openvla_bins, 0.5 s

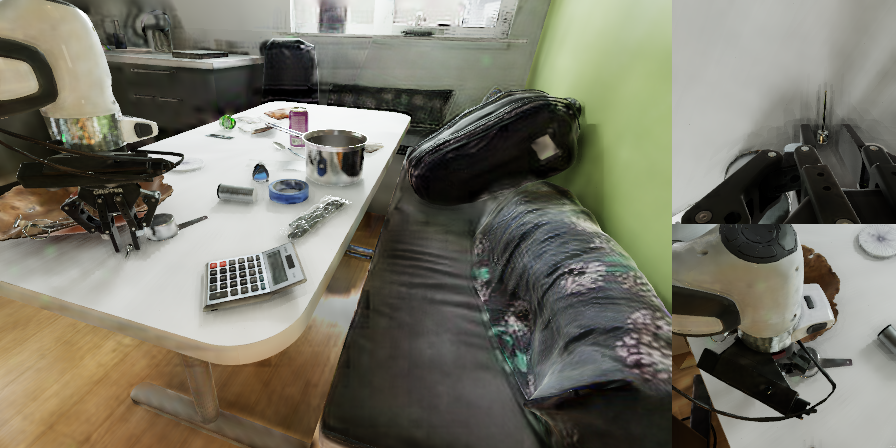R -357 32 558, -4 87 50, -95 12 -29, 26. Camera 333, 4 -86 -50

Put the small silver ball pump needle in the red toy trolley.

128 128 128 128 128 128 0
